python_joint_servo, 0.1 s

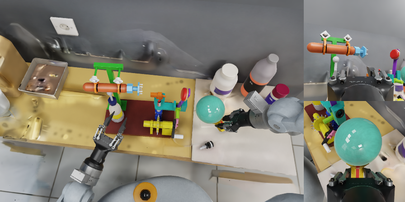R joints -94 -33 9 115 89 -2 -12, 372 -343 117, 34 33 -88, 62 -78 -5, 32. L joints 74 -50 5 -105 -28 -31 4, 445 33 207, 74 -63 25, -65 -76 1, 50. Camera 84 -4 991, 45 -10 -89, -23 -97 0
right.servo_j([-1.632, -0.579, 0.154, 2.008, 1.548, -0.042, -0.211])
right.gripper.move(0.032)
left.servo_j([1.297, -0.881, 0.086, -1.830, -0.490, -0.543, 0.068])
left.gripper.move(0.050)

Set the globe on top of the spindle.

right.servo_j([-1.523, -0.569, 0.021, 2.094, 1.501, 0.087, -0.203])
right.gripper.move(0.000)
left.servo_j([1.305, -0.880, 0.095, -1.837, -0.525, -0.528, 0.153])
left.gripper.move(0.049)
